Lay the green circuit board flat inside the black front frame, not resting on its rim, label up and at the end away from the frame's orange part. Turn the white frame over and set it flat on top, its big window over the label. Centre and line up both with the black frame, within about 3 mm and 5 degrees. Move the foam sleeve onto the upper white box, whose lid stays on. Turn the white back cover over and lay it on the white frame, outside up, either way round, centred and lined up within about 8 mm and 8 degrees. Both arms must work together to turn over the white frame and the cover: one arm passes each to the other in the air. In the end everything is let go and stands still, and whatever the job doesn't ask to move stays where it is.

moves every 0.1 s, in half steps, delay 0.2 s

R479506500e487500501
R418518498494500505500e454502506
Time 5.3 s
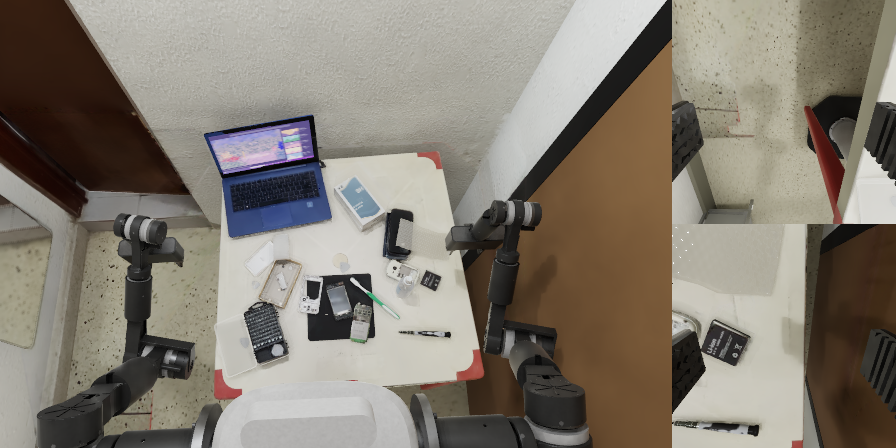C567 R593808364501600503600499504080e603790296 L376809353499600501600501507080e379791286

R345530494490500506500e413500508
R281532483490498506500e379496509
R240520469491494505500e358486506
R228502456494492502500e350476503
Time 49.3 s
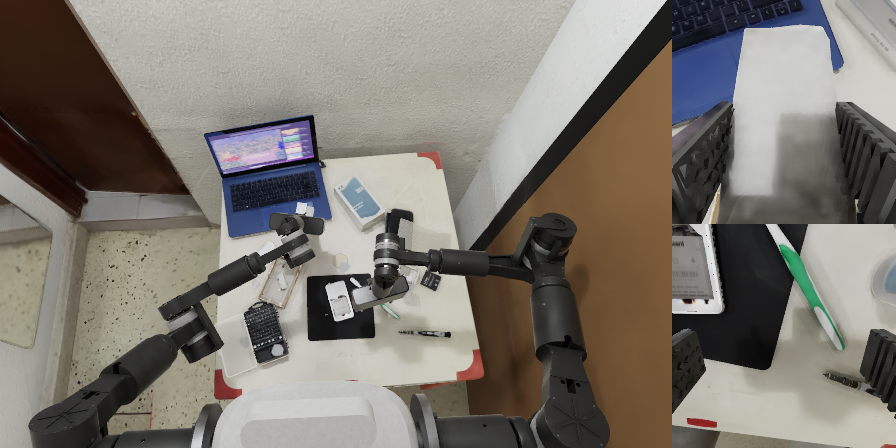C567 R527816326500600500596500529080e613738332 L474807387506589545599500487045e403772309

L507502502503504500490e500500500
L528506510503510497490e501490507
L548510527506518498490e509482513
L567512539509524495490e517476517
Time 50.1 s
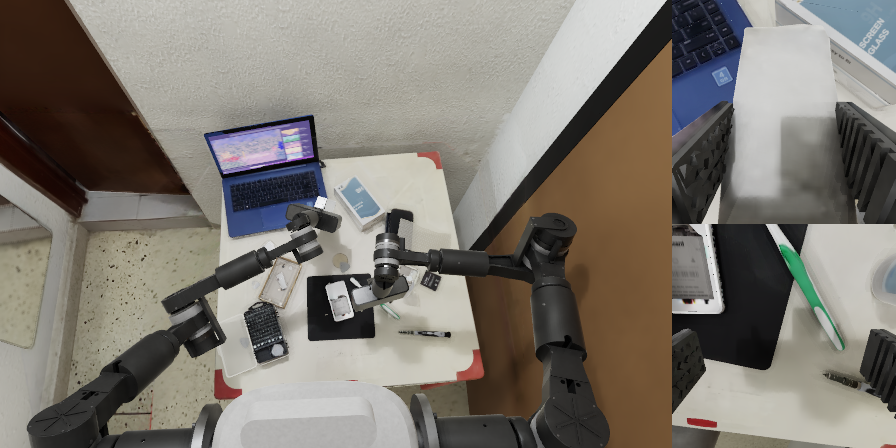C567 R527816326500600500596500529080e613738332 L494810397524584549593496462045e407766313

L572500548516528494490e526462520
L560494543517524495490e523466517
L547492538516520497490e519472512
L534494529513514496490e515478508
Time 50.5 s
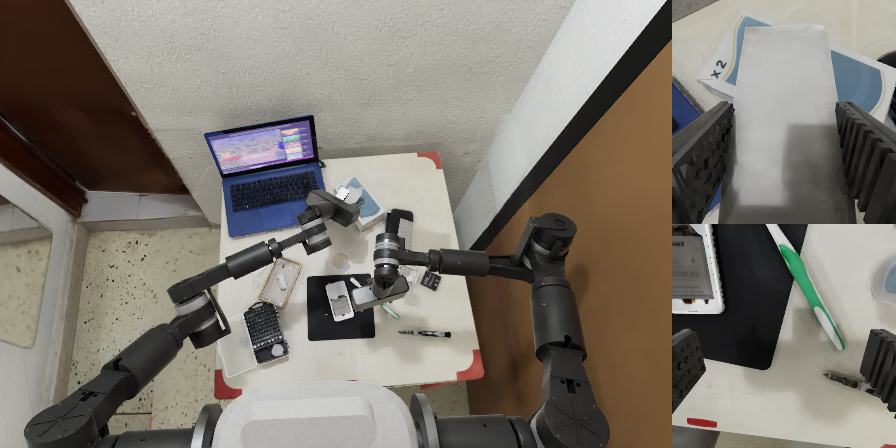C567 R527816326500600500596500529080e613738332 L511811407540575552581498441045e412759317

L519494518509508498490e508488506
L505498509e504496502
L501498501
hold
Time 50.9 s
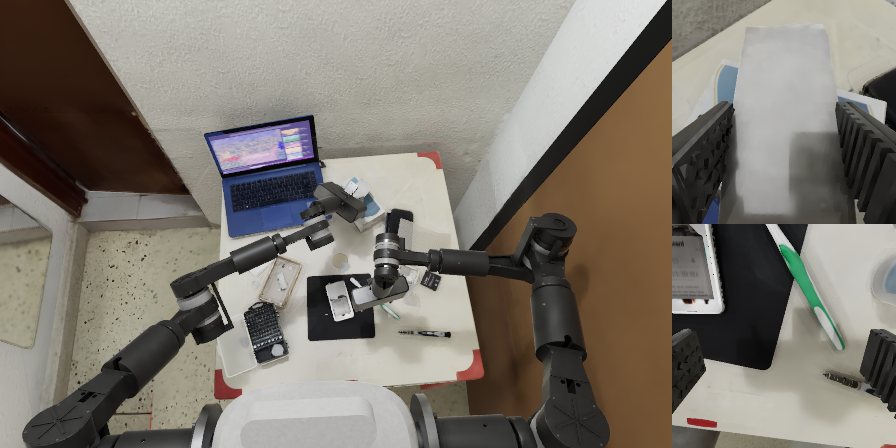C567 R527816326500600500596500529080e613738332 L514810411544572554578499437045e414756318

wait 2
L504510504
L508522506
L511526506
L514526506e542516476
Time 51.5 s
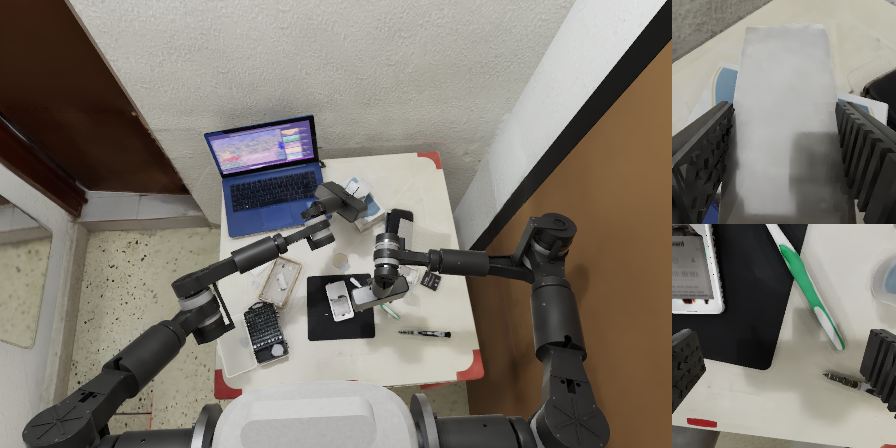C567 R527816326500600500596500529080e613738332 L516812412544572554578500437045e417757317

L514524506e547516472
L520528498
L515522502
L507516502
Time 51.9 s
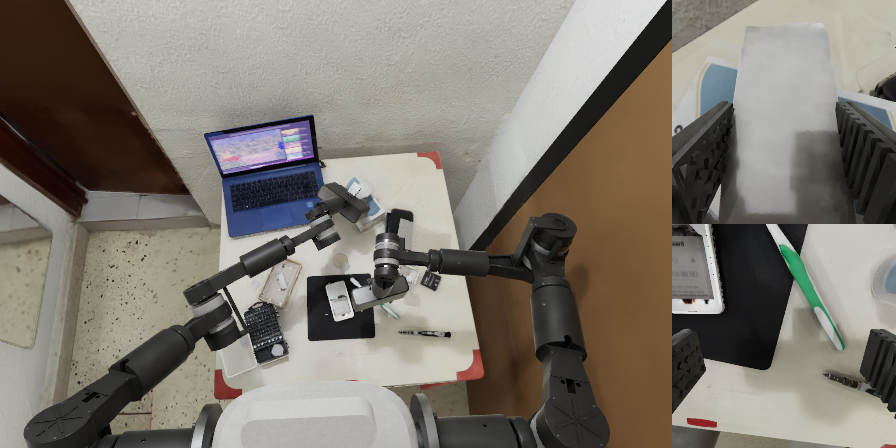C567 R527816326500600500596500529080e613738332 L518817413544572554578500437045e422758315

L501512501
L501506499499502501527
L500502500499502501527
L500498503501500501514
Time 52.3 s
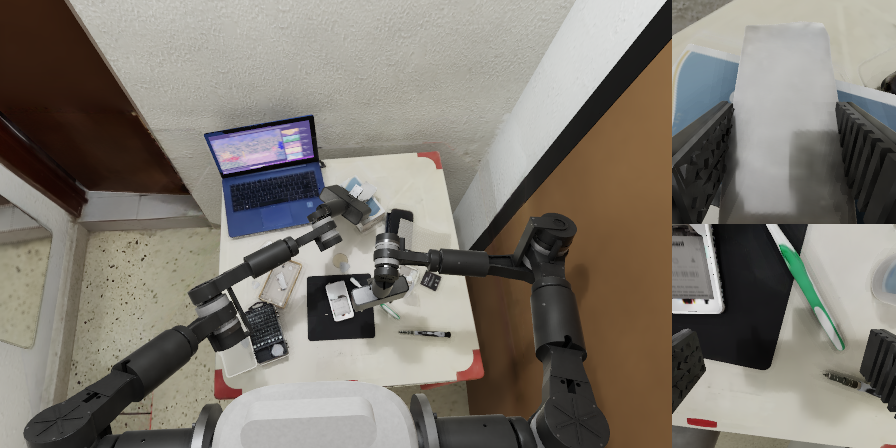C567 R527816326500600500596500529080e613738332 L518820413544573553578499437064e425756314

hold
hold
hold
L500488500
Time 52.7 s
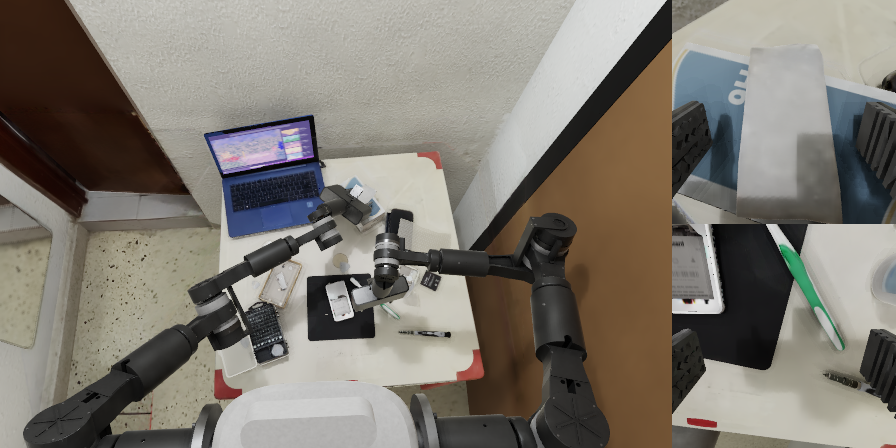C567 R527816326500600500596500529080e613738332 L518820413544572553577500437072e424756315

L500476500
L487442485
L473418470e449542491
L480450483e471534488
L499490493
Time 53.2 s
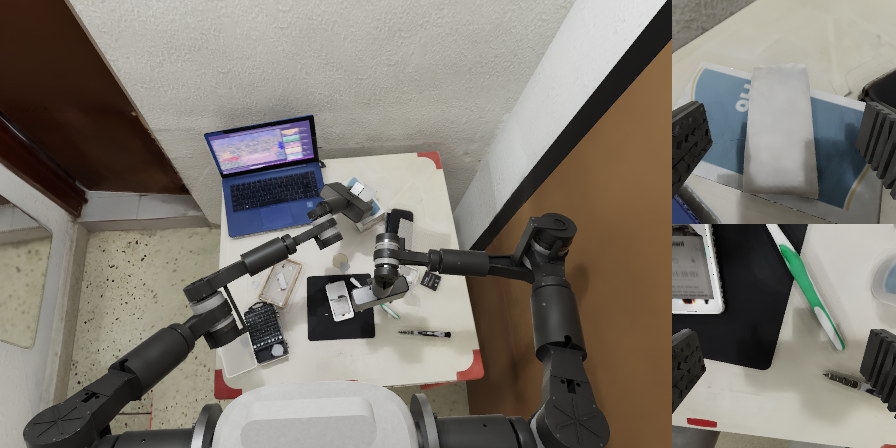C567 R527816326500600500596500529080e613738332 L517808410543573553577501436072e421757315

hold
hold
hold
hold
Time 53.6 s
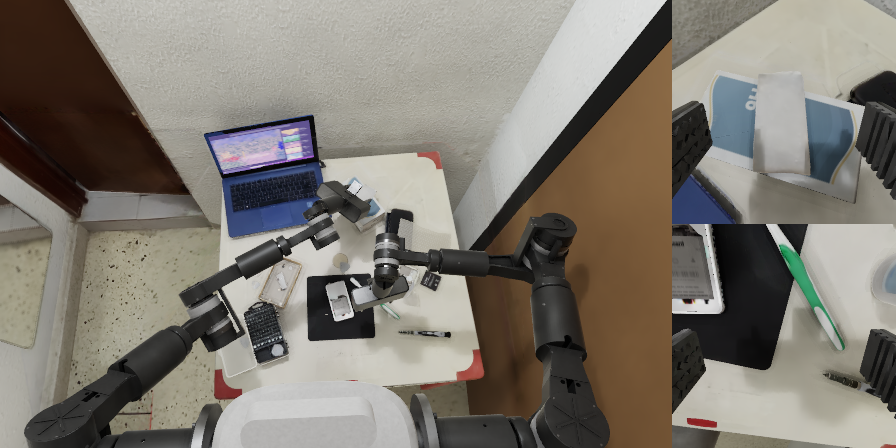C567 R527816326500600500596500529080e613738332 L516807409544572553577500436072e417760315

L487506498499500501500e490502501
L454522490491498505500e467508505
L408542478482496513500e441510509
L369558464476496521500e414512512
L339564445470498527500e395510511
L319564423466500531500e381508507
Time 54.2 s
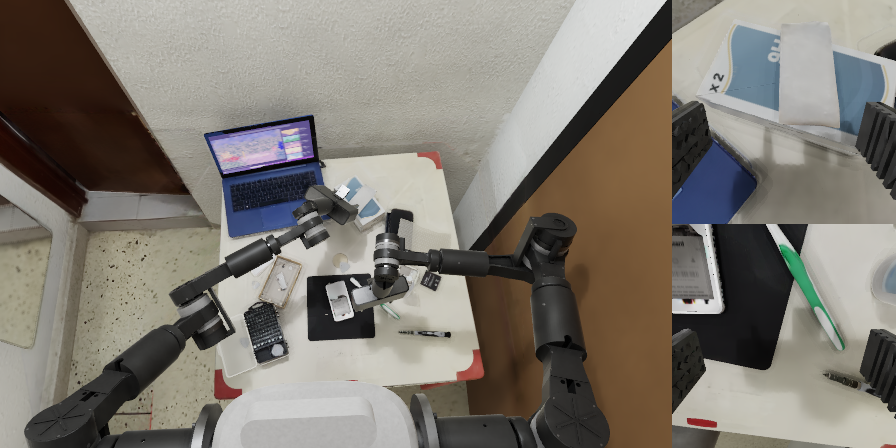C567 R527816326500600500596500529080e613738332 L495817402534584541579499438072e404762316

L310556404464502532500e374502503
L309546391464504532500e374496497
L321530389466506531500e384492493
L344516398469508528500e401488491
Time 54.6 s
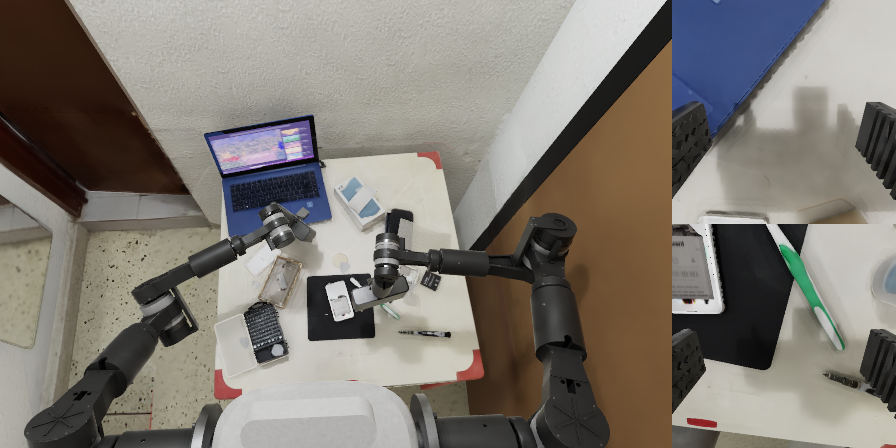C567 R527816326500600500596500529080e613738332 L463827383516597519578499437072e384763316

L380506419476508521500e425488491
L426502450487504512500e454492493
L470500481495502507500e482496498
L493500498
